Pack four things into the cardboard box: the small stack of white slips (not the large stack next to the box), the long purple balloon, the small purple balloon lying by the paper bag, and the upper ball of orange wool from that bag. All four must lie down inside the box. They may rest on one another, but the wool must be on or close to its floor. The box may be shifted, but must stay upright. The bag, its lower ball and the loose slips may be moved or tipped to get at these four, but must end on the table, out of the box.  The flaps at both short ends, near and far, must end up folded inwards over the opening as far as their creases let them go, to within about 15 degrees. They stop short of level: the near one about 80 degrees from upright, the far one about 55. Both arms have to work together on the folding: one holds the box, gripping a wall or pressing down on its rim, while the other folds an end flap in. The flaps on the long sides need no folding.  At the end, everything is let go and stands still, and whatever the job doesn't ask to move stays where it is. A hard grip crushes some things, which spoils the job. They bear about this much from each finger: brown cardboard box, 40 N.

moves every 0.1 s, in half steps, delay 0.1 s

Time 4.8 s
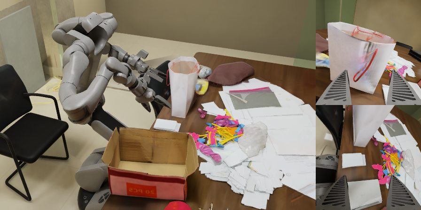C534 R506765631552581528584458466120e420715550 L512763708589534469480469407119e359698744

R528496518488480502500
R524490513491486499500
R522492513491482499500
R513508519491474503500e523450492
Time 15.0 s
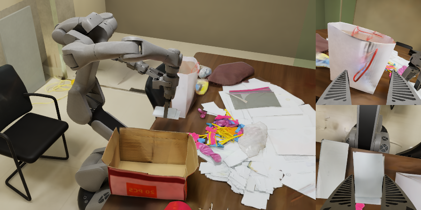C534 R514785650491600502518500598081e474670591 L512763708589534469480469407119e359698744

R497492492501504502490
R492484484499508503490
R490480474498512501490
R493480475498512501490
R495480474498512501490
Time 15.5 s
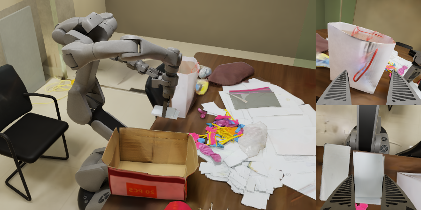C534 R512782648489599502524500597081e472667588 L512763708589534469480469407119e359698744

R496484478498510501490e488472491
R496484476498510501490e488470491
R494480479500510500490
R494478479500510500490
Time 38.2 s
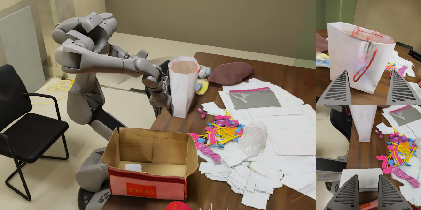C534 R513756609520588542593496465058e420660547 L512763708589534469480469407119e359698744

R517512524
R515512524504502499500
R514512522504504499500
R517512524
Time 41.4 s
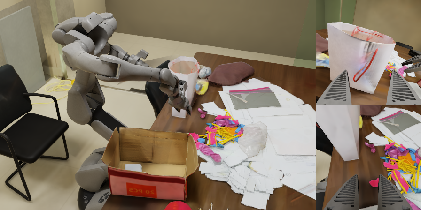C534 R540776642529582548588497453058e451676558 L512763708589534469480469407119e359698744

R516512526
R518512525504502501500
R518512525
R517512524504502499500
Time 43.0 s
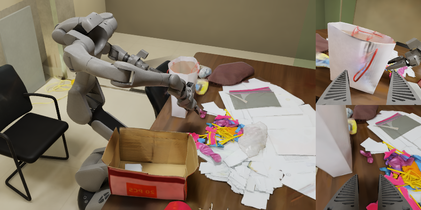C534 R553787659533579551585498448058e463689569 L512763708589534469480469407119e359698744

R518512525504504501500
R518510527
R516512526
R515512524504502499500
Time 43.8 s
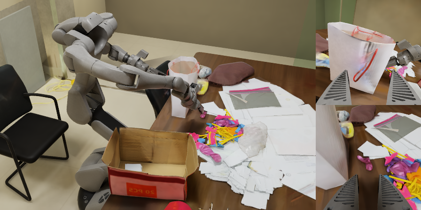C534 R560792667535577553584499445058e467697577 L512763708589534469480469407119e359698744

R514516521
R514514521502502499500
R511512519
R511510517
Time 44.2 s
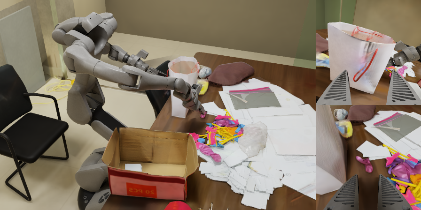C534 R562796670536577553583500444058e469700581 L512763708589534469480469407119e359698744

R510508516
R507508514
R507508512
R506508511
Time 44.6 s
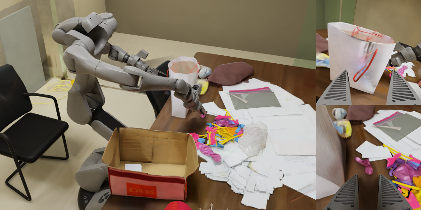C534 R564798673536577553583500444058e469702584 L512763708589534469480469407119e359698744

R505508509
R505506509
R505506509
R505506509e498516505
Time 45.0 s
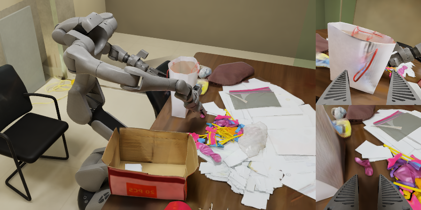C534 R565800674536577553583500444058e470704586 L512763708589534469480469407119e359698744

R505506507e498516505
R499512504
R501510504
R504508505
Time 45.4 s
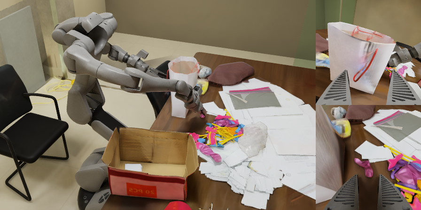C534 R566801675536577553583500444058e470706588 L512763708589534469480469407119e359698744

R505508507
R505506507
R503506508
R504504505
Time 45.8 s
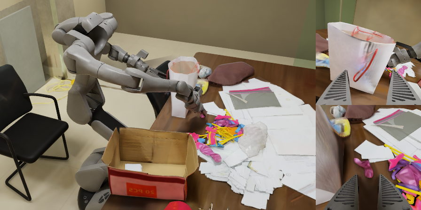C534 R566803676536577553583500444058e470707589 L512763708589534469480469407119e359698744

R501502504
hold
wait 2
R507506508501498497500
R512514515
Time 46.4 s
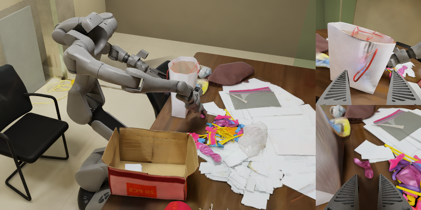C534 R567804677536577553583500444058e470708591 L512763708589534469480469407119e359698744

R513520519504498499500
R513522519
R511524517
R509526518
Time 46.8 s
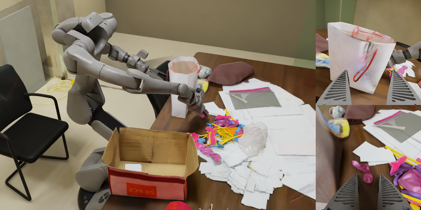C534 R570807680536575555583500445058e471712596 L512763708589534469480469407119e359698744

R505524515
R502520512
R502516510
R501510504500498500460
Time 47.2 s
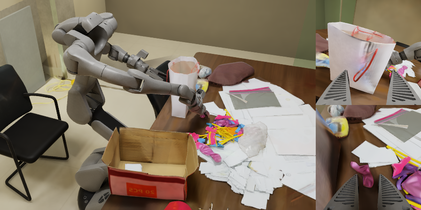C534 R571810683536575555583500445058e471715601 L512763708589534469480469407119e359698744

R500506500500498500460
R499504498498500501471
R499504496498500501476
R499504496498500501476
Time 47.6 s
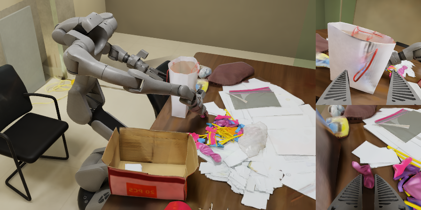C534 R572811684536575555584500446033e471716603 L512763708589534469480469407119e359698744

R499504496498500501477
R499492496
R498478494
R501468496
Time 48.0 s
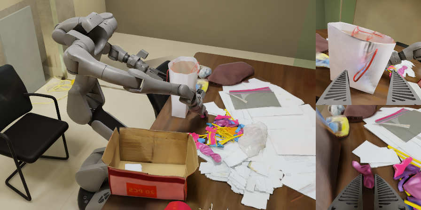C534 R571810684536576555584500446031e471715602 L512763708589534469480469407119e359698744

R503462497502500499480
R506460498502500499481
R505462496502502499481
R502460495
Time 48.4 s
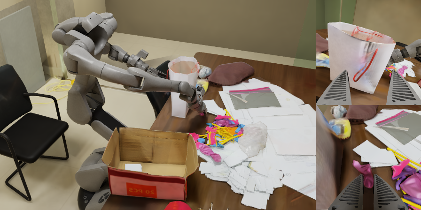C534 R570805683535576555585500447029e472711599 L512763708589534469480469407119e359698744

R502460493
R504460492e499488479
R502462493e497490480
R498470490
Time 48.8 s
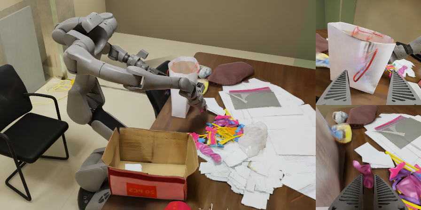C534 R570798682535576555584500446029e472708595 L512763708589534469480469407119e359698744

R498468490
R504460492
R503472497
R503472497
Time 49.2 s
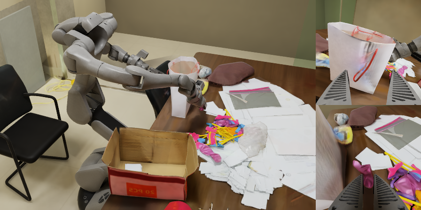C534 R569794680535576555584500446029e472705591 L512763708589534469480469407119e359698744

R501466496
R502460493
R502460493
R500460494
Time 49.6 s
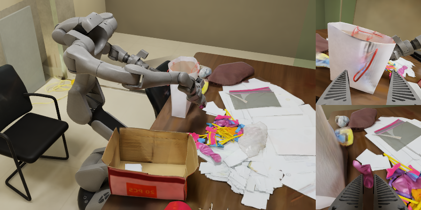C534 R568789679535576555584500446029e472702589 L512763708589534469480469407119e359698744

R500462494
R503474497
R506484500e499504498
R505490502
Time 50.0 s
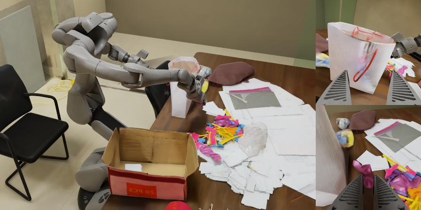C534 R568785678536576555584499446029e471699586 L512763708589534469480469407119e359698744

hold
hold
hold
hold
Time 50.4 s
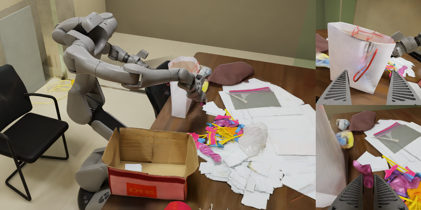C534 R568784678536576555584500446029e471700586 L512763708589534469480469407119e359698744

R495492491500500500508
R489488483
R489484476
R490482474
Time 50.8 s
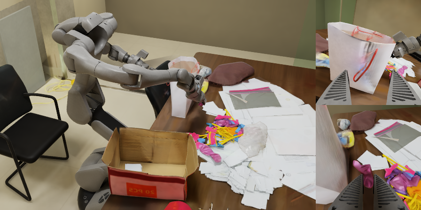C534 R566783676535576555584500446029e470699584 L512763708589534469480469407119e359698744

R490482474498502501500
R492484477
R493484479
R490484478
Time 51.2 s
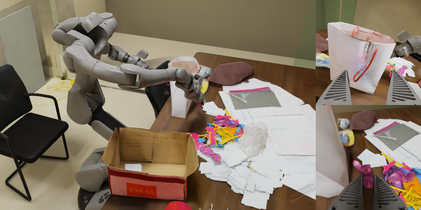C534 R564781671535576554584500446029e468697579 L512763708589534469480469407119e359698744

R489484474498502501500
R489484474
R487484475
R486486473499500503500
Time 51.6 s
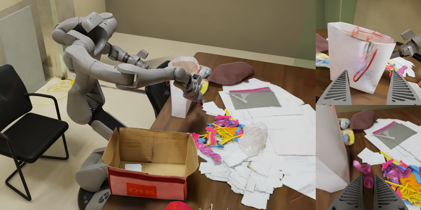C534 R562778667535577553584499445029e466695575 L512763708589534469480469407119e359698744

R488486472e489498483
R489486476e488500483
R486490478
R485492476498500501500
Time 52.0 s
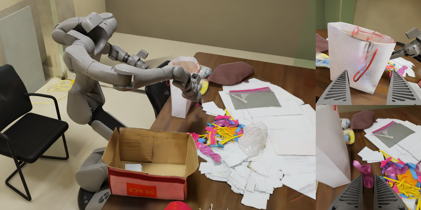C534 R559775662534577553584500445029e464693572 L512763708589534469480469407119e359698744

R488486472
R488486472496502501500
R488488472
R487486475
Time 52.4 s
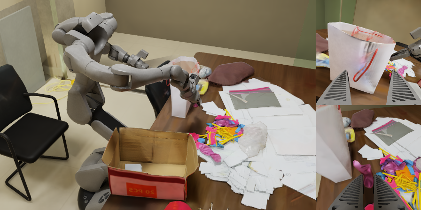C534 R557773657534578552583500445029e461692568 L512763708589534469480469407119e359698744

R487486475
R485488476
R485488476499500503500
R487488475
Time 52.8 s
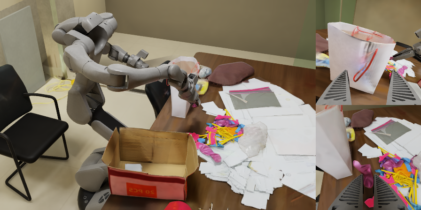C534 R554770653534579552583500445029e459690565 L512763708589534469480469407119e359698744

R489486474
R486486473496500501500
R485486471
R488486472e484502485
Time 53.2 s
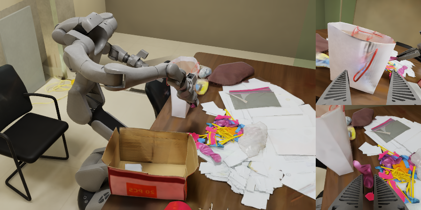C534 R551768648533579551583501445029e456687562 L512763708589534469480469407119e359698744

R488488472e482504485
R486492478
R485492476498502501500
R488488472
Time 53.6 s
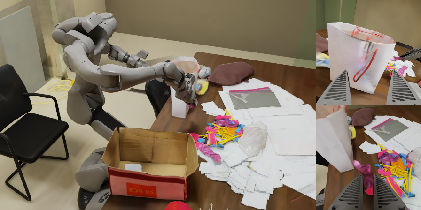C534 R549765644533580550583501445029e453687559 L512763708589534469480469407119e359698744

R488486472496500501500
R486486473
R489486474
R488488472
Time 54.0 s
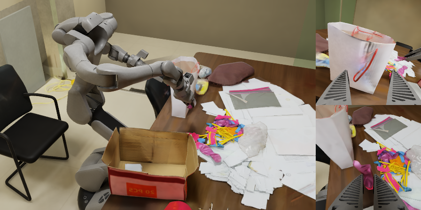C534 R546763639532581549583500445029e450685557 L512763708589534469480469407119e359698744

R486488473498502501500
R489488474
R487488475
R487488475498500501500
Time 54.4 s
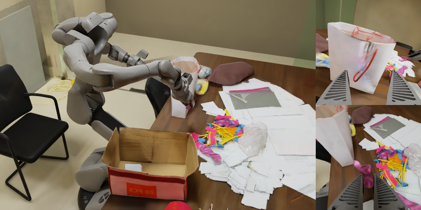C534 R544760634533581549583500444029e447683555 L512763708589534469480469407119e359698744

R488488472e487500492
R488486472496500501500e487502492
R485488476
R485490476
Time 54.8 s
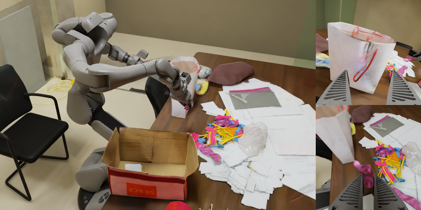C534 R541758629532582547583500444029e444683553 L512763708589534469480469407119e359698744

R487486475
R489486476498502501500
R489490474
R487490475
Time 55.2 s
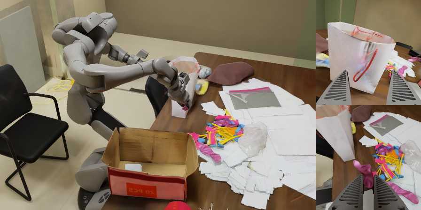C534 R539755625532582547583501444029e440682551 L512763708589534469480469407119e359698744

R486490473498500501500
R486490473
R487490471496500501500
R488488472
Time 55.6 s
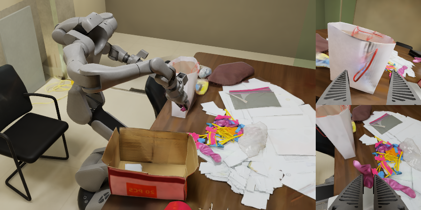C534 R536754620531583546583501444029e437681549 L512763708589534469480469407119e359698744

R486488473
R487490475
R489492474498502501500
R489492474
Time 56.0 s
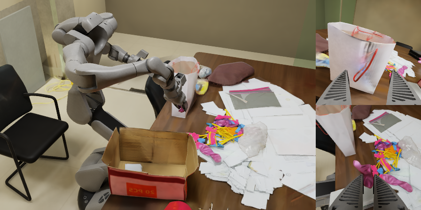C534 R533752615531584545582501443029e433680548 L512763708589534469480469407119e359698744

R486492473
R486492473498500501500
R486492473e485508495
R486490473e485508495
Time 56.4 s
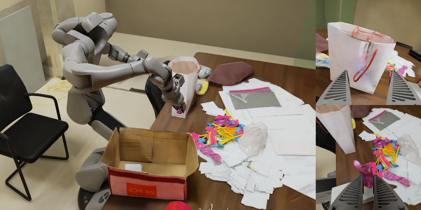C534 R531750610530584544582500443029e430680547 L512763708589534469480469407119e359698744

R482496475499502503500
R485498476
R487496475
R486494473498500501500
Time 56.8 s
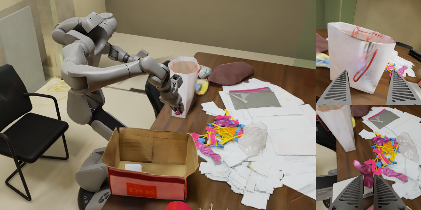C534 R528749605530585544582501442029e427680546 L512763708589534469480469407119e359698744

R487494475
R489494474497500499500
R487494475
R487492475498500501500
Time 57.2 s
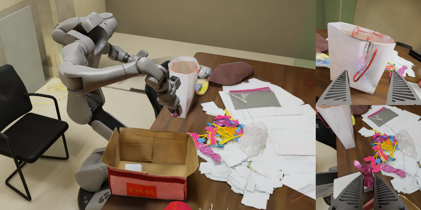C534 R525748600529586542582501442029e423680545 L512763708589534469480469407119e359698744

R486494473
R489494474
R489494474498500501500
R489496474
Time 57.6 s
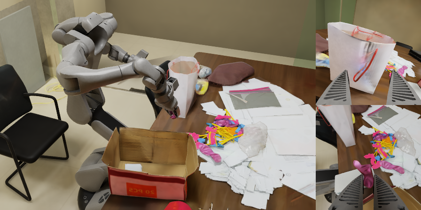C534 R522748595529586542582501442029e420681544 L512763708589534469480469407119e359698744

R488496472
R488496472
R488496472498502501500
R488498472
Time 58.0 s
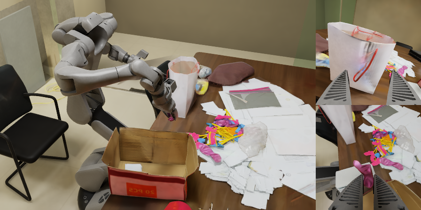C534 R519747590528587541582501442029e417681544 L512763708589534469480469407119e359698744

R488498472
R489498474498500501500
R489498474
R489498474
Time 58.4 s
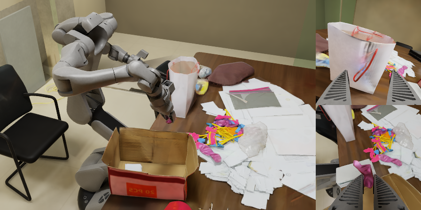C534 R516747585527587540581501442029e414681544 L512763708589534469480469407119e359698744

R486498473497500499500
R485498471
R486498473
R486498473498500501500
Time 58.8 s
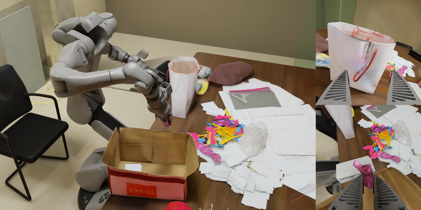C534 R513747580527588539581500442029e411682543 L512763708589534469480469407119e359698744

R488498472
R489498476
R489500474498500501500
R486500473
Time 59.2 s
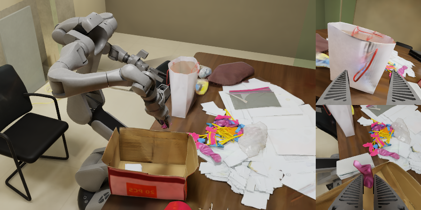C534 R511747575527589538581500442029e408683543 L512763708589534469480469407119e359698744

R486498473
R488500472498502501500
R488500472e487490500
R486500473e485490501
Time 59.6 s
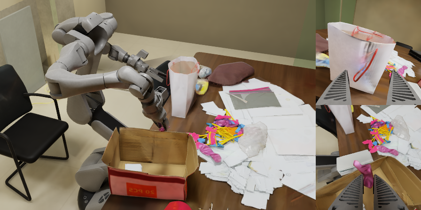C534 R506749569525590537581502441029e406683543 L512763708589534469480469407119e359698744

R498480471
R495488474
R489502476498500501500
R487508475
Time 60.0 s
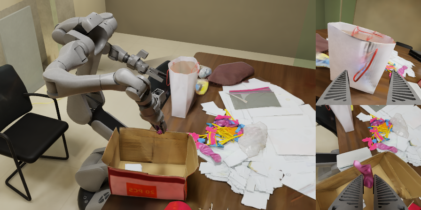C534 R505747564526589536581500441029e403683544 L512763708589534469480469407119e359698744

R487510475
R487512475498500501500
R487514475
R485514476
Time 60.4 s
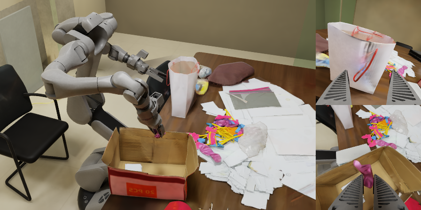C534 R503749559526590535581500441029e401684544 L512763708589534469480469407119e359698744

R485514476499500503500e488494502
R487512481e491490503
R506494481
R503508486
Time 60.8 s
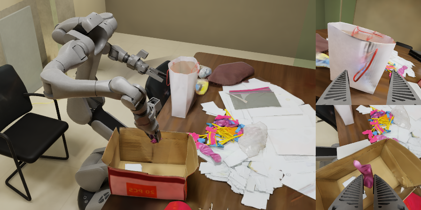C534 R499752555524591535581502441029e400684544 L512763708589534469480469407119e359698744

R496524484
R493530486498502501508
R493532486
R491530488
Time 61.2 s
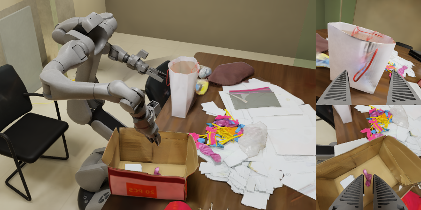C534 R499756553525591534580500440026e399685544 L512763708589534469480469407119e359698744

R500500500500500500508
R500500500
hold
R502500499500500500495
